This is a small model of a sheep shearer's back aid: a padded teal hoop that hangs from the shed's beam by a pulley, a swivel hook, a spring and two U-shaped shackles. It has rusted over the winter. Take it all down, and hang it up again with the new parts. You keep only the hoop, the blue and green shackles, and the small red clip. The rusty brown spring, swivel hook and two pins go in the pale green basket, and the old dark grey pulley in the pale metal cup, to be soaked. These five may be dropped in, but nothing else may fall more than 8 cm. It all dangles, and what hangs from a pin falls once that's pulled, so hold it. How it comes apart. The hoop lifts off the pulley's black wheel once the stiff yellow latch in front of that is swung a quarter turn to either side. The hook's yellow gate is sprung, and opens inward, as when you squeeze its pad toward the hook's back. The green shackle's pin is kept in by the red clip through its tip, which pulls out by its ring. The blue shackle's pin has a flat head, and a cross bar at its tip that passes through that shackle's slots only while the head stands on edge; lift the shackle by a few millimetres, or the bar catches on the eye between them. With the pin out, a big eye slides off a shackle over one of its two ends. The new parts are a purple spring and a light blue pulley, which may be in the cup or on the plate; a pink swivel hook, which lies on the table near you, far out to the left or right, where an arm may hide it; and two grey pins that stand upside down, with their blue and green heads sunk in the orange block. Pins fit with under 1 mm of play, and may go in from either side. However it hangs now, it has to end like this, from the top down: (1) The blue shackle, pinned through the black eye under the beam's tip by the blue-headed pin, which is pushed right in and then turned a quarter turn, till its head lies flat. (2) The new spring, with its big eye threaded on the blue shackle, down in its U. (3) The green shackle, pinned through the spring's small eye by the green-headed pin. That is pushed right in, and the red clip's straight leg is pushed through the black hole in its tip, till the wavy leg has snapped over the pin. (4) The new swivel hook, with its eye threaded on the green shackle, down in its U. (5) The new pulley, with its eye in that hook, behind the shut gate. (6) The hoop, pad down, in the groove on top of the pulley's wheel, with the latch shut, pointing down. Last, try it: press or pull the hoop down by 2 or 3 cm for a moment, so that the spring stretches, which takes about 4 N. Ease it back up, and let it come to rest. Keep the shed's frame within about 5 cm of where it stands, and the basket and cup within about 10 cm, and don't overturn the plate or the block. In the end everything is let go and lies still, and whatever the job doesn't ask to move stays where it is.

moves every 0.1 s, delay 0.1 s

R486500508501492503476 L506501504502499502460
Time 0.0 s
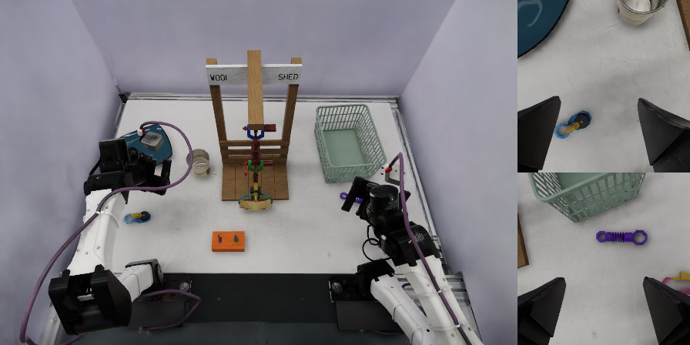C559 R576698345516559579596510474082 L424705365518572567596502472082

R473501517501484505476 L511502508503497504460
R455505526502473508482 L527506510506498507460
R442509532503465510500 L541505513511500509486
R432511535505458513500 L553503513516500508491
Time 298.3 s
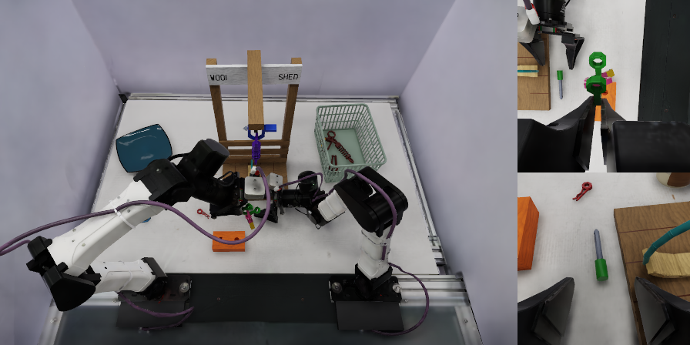C559 R499733358404525511511498599063 L491685329570571504506499400005

R501502497
R501502498
hold
hold
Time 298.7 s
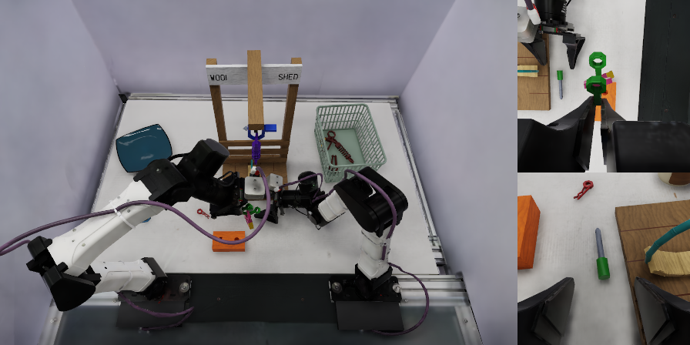C559 R499733357404526511511498599063 L491685329570571504506499400005

R500501500499500500469
R500501500500500500469
R499503501500500500477
R499504501
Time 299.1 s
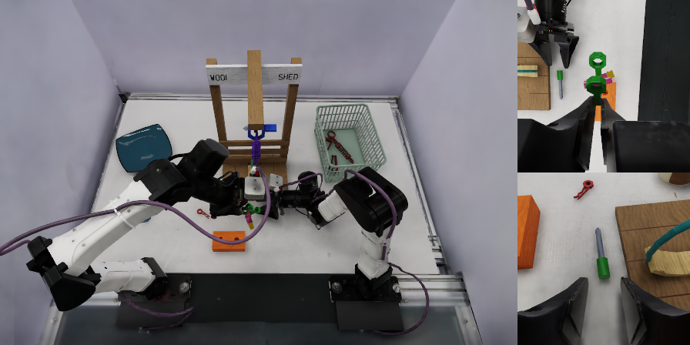C559 R500733357404526511511498599033 L491685329570571504506499400005

R495506501
R492505502
R487503503
R484501507502501501500
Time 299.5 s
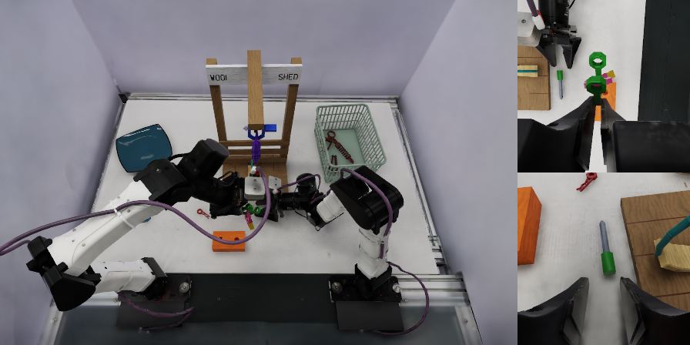C559 R499737355404528509509501600033 L491685329570571504506499400005

R482497510503502502500
R481498511502503501500
R485499511502503501500
R488499511502503501500
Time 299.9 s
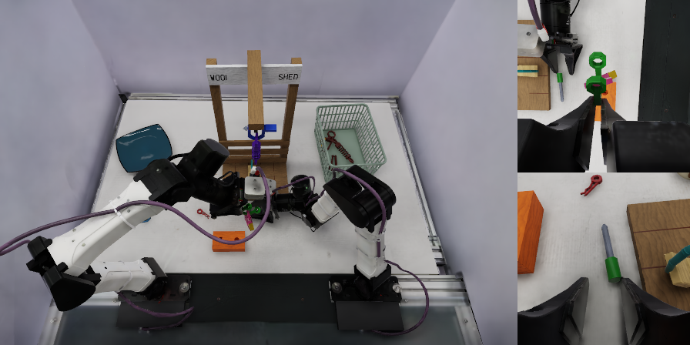C559 R494738355404527508508500600033 L491685329570571504506499400005

R493499511501504501500
R495499510501504500500
R496499510501504500500
R496499509501503500500
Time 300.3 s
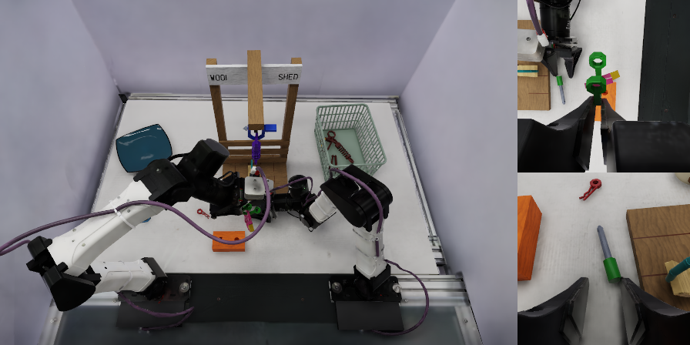C559 R493738355404526508508499600033 L491685329570571504506499400005

R497499509501503500500
R497499509501503500500
R497499508
R498499506
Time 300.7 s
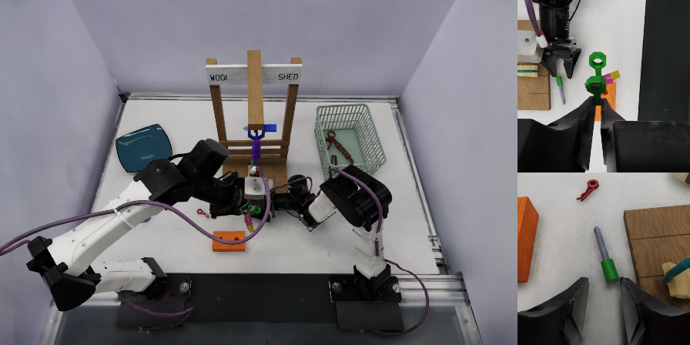C559 R493738357404526510510499600033 L491685329570571504506499400005

R499499504
hold
hold
hold
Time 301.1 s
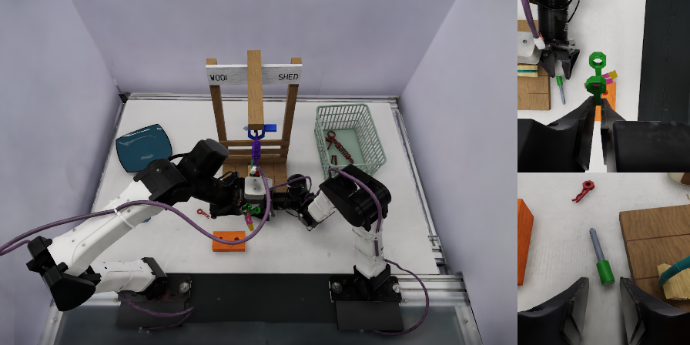C559 R492738357404527510511499599032 L491685329570571504506499400005

hold
hold
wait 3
R497499501
R494500501500499500500
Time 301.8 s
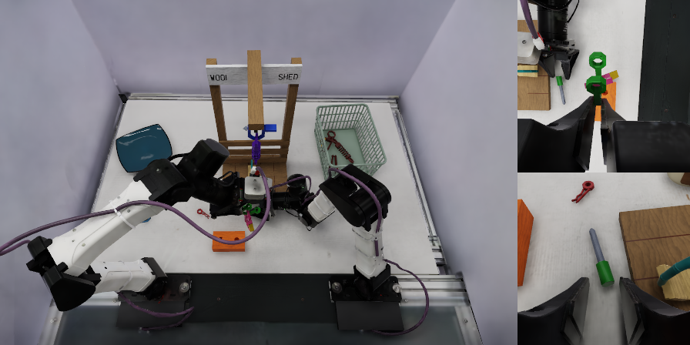C559 R492737357404527510510499599032 L491685329570571504506499400005

R494500500
R493500500
R493502498500498499500
R494503498
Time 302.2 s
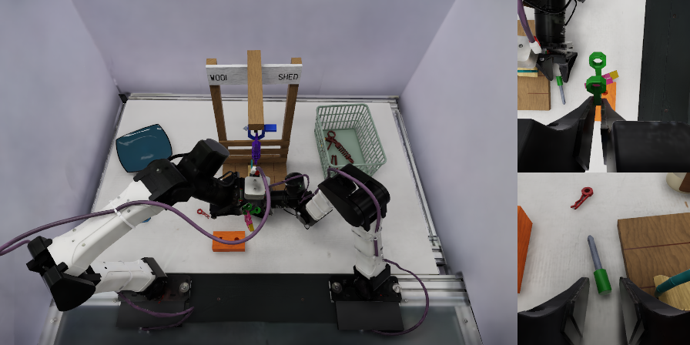C559 R490736358404526510510499600031 L491685329570571504506499400005

R497503497
R500504497
R502505497
R502505497
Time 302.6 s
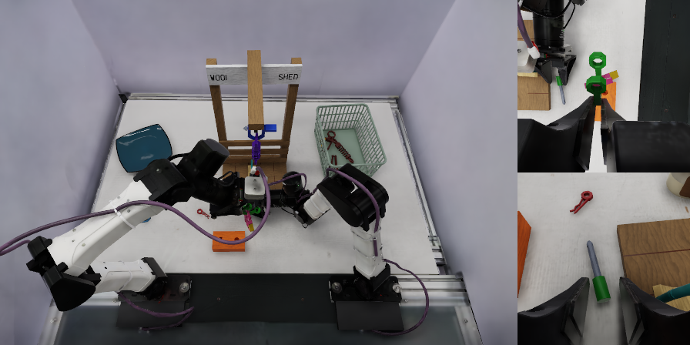C559 R489736358404526509509498600031 L491685329570571504506499400005

R502505497
R502505497
R502505497
R502505497
R502504497
R502504497
R502504497
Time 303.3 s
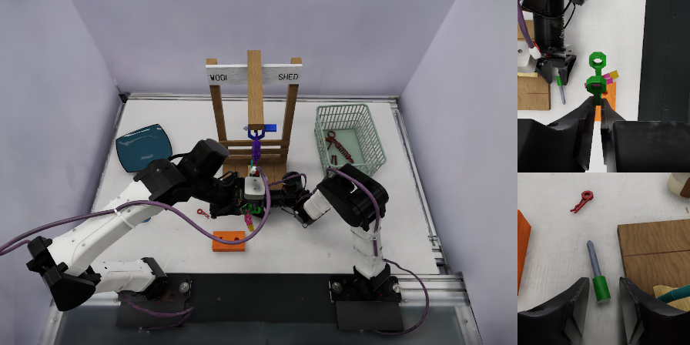C559 R488736358404526509509498600031 L491685329570571504506499400005

R502504497
R502504498
R502504497498500499490
R502504497498500499490
R502503497498500500492
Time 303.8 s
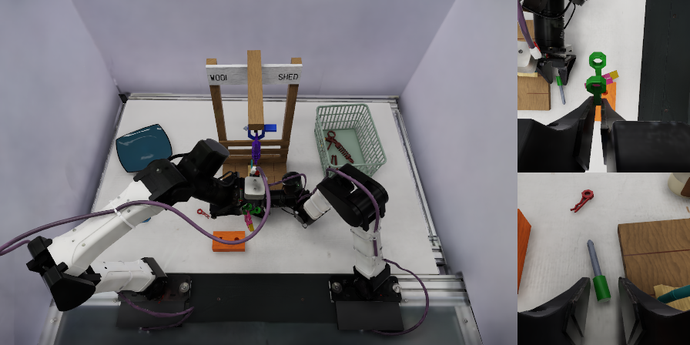C559 R489738358404527509509499600022 L491685329570571504506499400005

R500499498
R500499498
R500499498
hold
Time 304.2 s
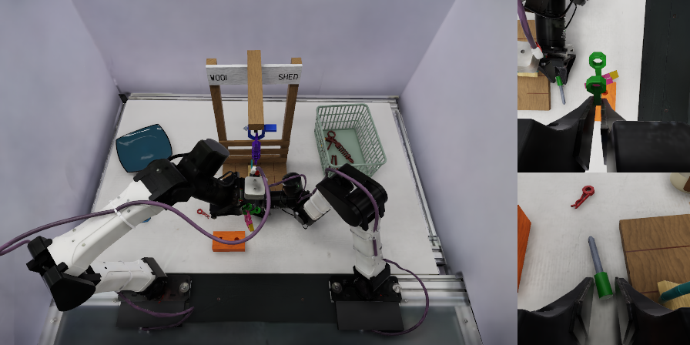C559 R489738358404527509509498600022 L491685329570571504506499400005

hold
hold
hold
R499499499500500500478
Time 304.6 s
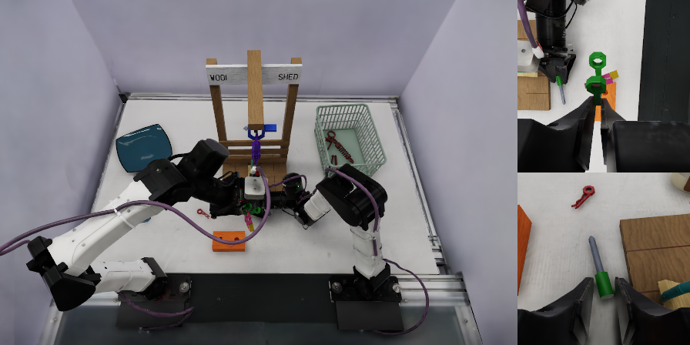C559 R489738358404526509509498600022 L491685329570571504506499400005

R499499499500500500478
R499499500500500500485
R500499500500500500486
R499499500500500500486
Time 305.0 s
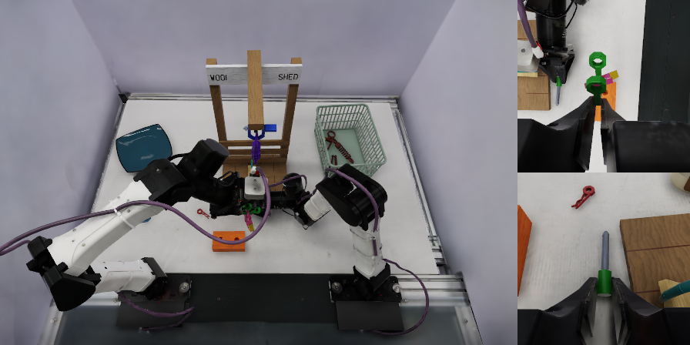C559 R489738358404526509509499600014 L491685329570571504506499400005

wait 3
R500499500
R500500499
R500497497499500499490
R501495496
R506488493500499498490
R512481492502498498490
R519467492508497499490 L503498501500500498495
R522453496515496501490 L506496501501500496495
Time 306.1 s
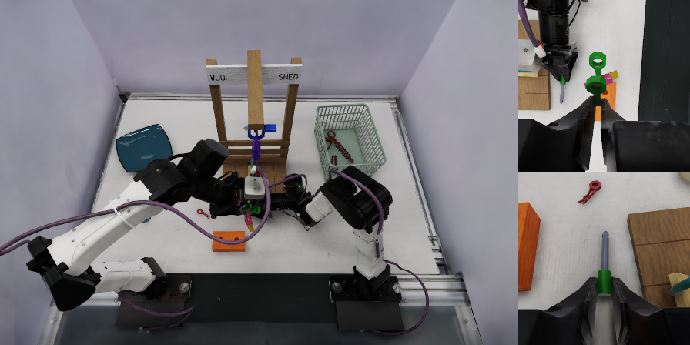C559 R492737353405531507509503600014 L491685329570571504506499400005

R525437502526494504490 L512493506500500490495
R530428508534493505490 L517490510499499484495
R535425511542494505490 L519487516497498477495
R536426510547494504490 L519484522497498471495
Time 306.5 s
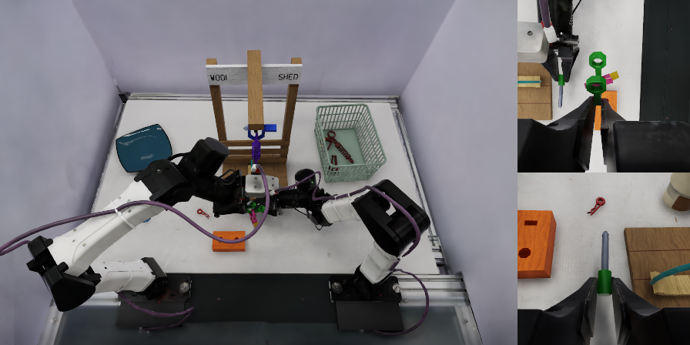C559 R500718353404526511506479598014 L495684330577563503505498400005

R537429507551495502490 L517480526497499467495
R536431507553496500490 L517476525499501464495
R537434502554497499490 L515474522500504464495
R538435498555498498490 L511472519502507465495
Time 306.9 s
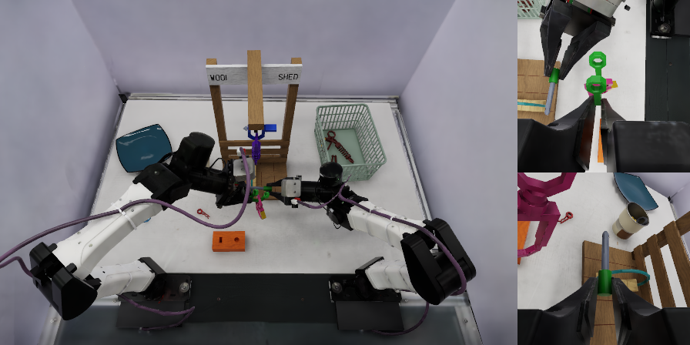C559 R510696354403516520505438578014 L499682339592539504508491401005

R537436490555499497490 L506471517504508468495
R536436484555499497490 L501472515506508471495
R529442480550499496490 L498478512506508476495
R524449479546500496490 L496485510505507480495
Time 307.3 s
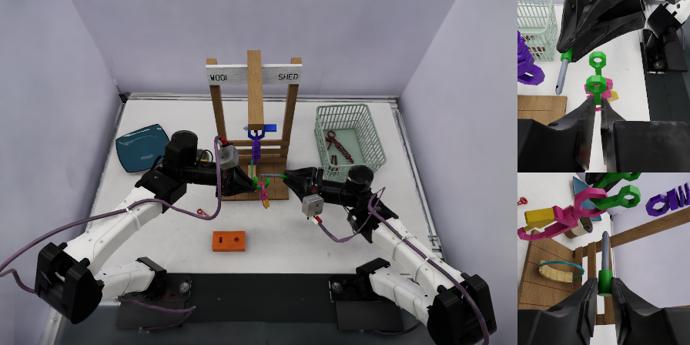C559 R521677350404505526505407537014 L500676344599512500501493400005

R515461482537500496490 L495491510504506485495
R509466485531501497490 L494494509504504489495
R502474491523501498490 L495495508504502492495
R497478494518501499490 L495498507503500495495
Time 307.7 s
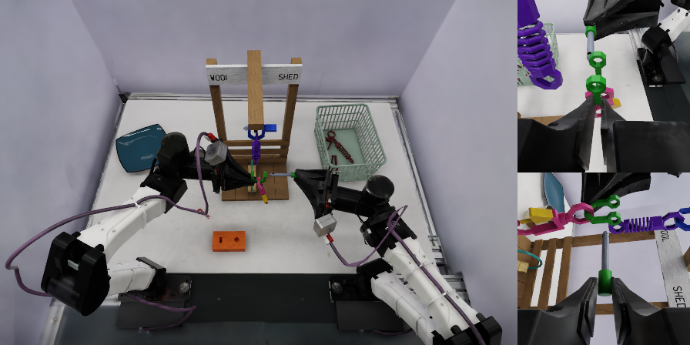C559 R524668343403500526503400509014 L499674346600499494494497400005

R494483499513501500490 L496501506502499497495
R493484501511502500490 L496504506
R496484504509502501490 L497506506498497500495
R497483505509503501490 L497508506497496500495
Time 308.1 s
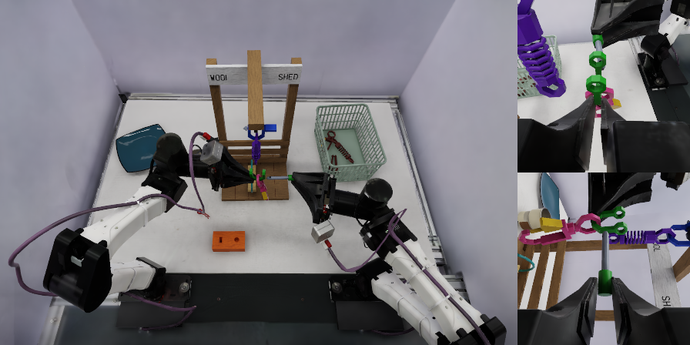C559 R521669341403501523501400506014 L499672346600496491491502400005

R500481506509503502490 L497509506496496501495
R501480505509503502490 L497509506496496501495
R502479504509502502490 L498508506497497501495
R502479503510502503490 L499506505497497501495
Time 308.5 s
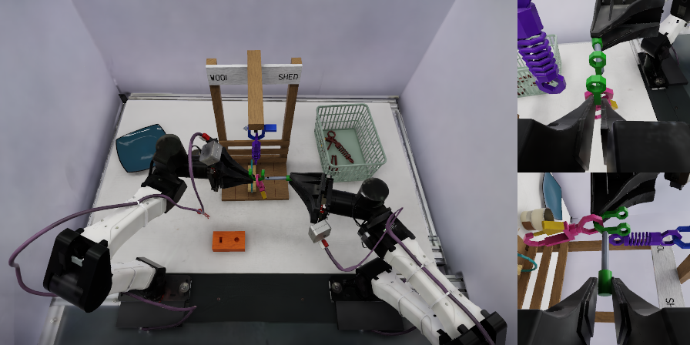C559 R521669342403502524500400506014 L498673346600497492492500400005

R502478503510502503490 L499504504498498500495
R502478503510502503490 L500502503
R502479502509502503490 L500500502
R502481502508501502490 L500499502
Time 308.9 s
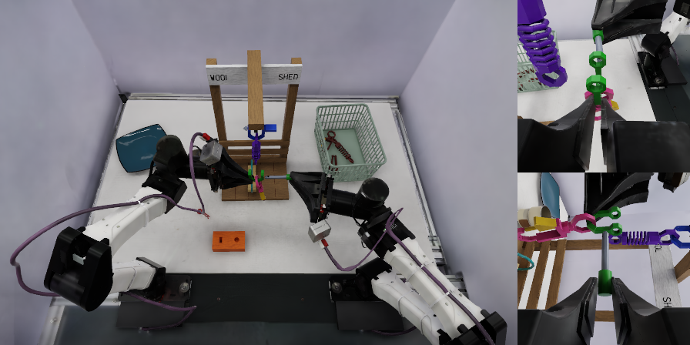C559 R521668342403500525501400503014 L498674347600497493493497400005

R502486501505501502490 L500498501
R501492501
hold
hold
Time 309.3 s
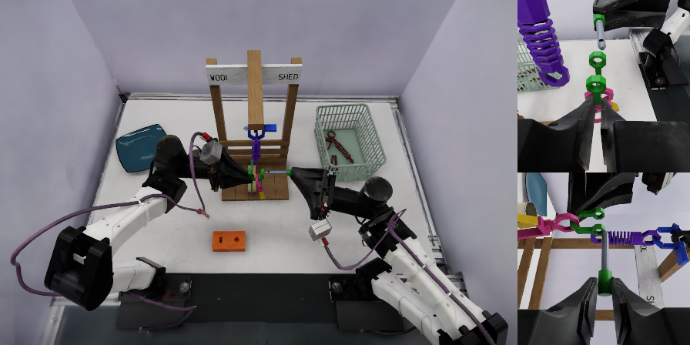C559 R521664342403497525503400497014 L498674347600497494494498400005

hold
hold
hold
hold
